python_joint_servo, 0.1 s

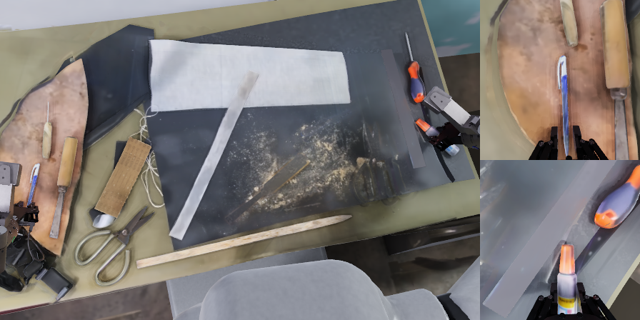R joints 21 48 -43 -30 16 1 39, 357 -539 14, 29 12 -95, 57 -82 7, 24. L joints -10 61 50 -70 -51 20 -6, 384 489 64, 45 -1 -89, -30 -95 -14, 19. Camera 108 28 1301, 22 -5 -97, -21 -98 0
right.servo_j([0.360, 0.839, -0.749, -0.524, 0.280, 0.020, 0.688])
right.gripper.move(0.024)
left.servo_j([-0.180, 1.073, 0.870, -1.218, -0.890, 0.350, -0.102])
left.gripper.move(0.019)

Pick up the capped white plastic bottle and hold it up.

right.servo_j([0.318, 0.893, -0.735, -0.632, 0.309, 0.073, 0.682])
right.gripper.move(0.009)
left.servo_j([-0.169, 1.105, 0.863, -1.263, -0.911, 0.364, -0.090])
left.gripper.move(0.020)
